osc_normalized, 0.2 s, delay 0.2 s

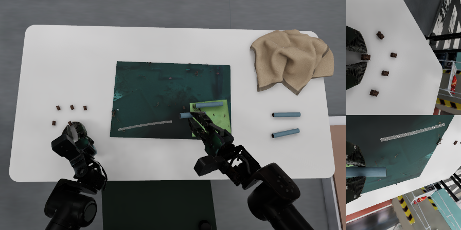R 429 -153 84, 76 45 -48, 63 -29 72, 17. L 444 277 12, 71 41 -57, 50 -87 0, 17. Camera 308 -34 850, 17 -7 -98, -10 -99 5

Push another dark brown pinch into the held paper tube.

[0.000, 0.000, 0.000, 0.000, 0.000, 0.000, 0.77, 0.002, -0.003, 0.016, 0.000, 0.000, 0.000, 0.97]
